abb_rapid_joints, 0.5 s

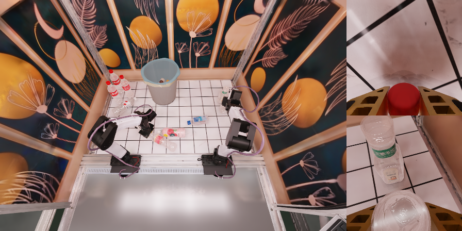R joints -15 84 49 -5 0 0, 396 -421 142, 73 -22 -65, -28 -96 0, 38. L joints -35 88 45 -46 1 -96, 188 166 24, -1 -1 -100, 87 -50 0, 28. Camera -211 -42 954, 51 3 -86, 0 -100 -3
T_ROB_R: MoveAbsJ [-14.8,83.6,48.9,-5.1,-0.3,0.1], vmax, fine, tool0;
T_ROB_R: g_MoveTo 38.1;
T_ROB_L: MoveAbsJ [-35.4,87.9,44.6,-45.8,1.0,-95.7], vmax, fine, tool0;
T_ROB_L: g_MoveTo 28.0;

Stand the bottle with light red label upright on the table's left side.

T_ROB_R: MoveAbsJ [-14.9,83.5,49.3,-5.5,-0.6,0.3], vmax, fine, tool0;
T_ROB_R: g_MoveTo 32.5;
T_ROB_L: MoveAbsJ [-35.4,87.9,44.2,-45.2,1.0,-95.7], vmax, fine, tool0;
T_ROB_L: g_MoveTo 22.6;
